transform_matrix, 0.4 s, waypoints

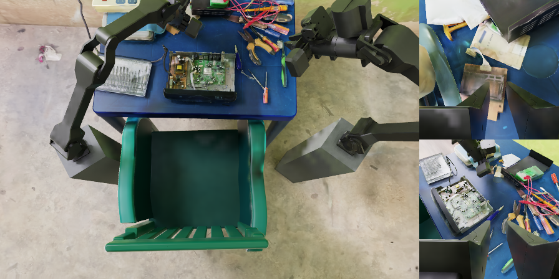R 228 -209 279, 50 57 -66, 75 -66 1, 17. L 479 116 47, 51 -10 -85, -48 -86 -18, 18. Camera -176 10 897, 22 0 -98, -2 -100 -1
right matrix: 0.426 0.754 0.500 0.228 0.498 -0.656 0.567 -0.209 0.755 0.008 -0.655 0.279; gripper: 0.017
left matrix: 0.717 -0.475 0.510 0.479 -0.499 -0.861 -0.101 0.116 0.487 -0.182 -0.854 0.047; gripper: 0.018

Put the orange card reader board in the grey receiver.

right matrix: 0.426 0.754 0.500 0.228 0.498 -0.657 0.566 -0.209 0.755 0.007 -0.655 0.279
left matrix: 0.700 -0.499 0.511 0.488 -0.519 -0.847 -0.117 0.115 0.491 -0.183 -0.852 0.033; gripper: 0.019
